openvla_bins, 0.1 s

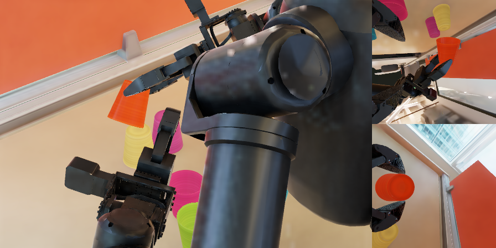R -111 -60 1248, -89 44 12, 14 0 99, 60. L -26 10 1133, 20 -54 82, 19 -80 -57, 92. Camera 878, 0 -82 -57

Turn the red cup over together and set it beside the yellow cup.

122 131 132 139 121 121 54 131 135 126 121 123 140 254
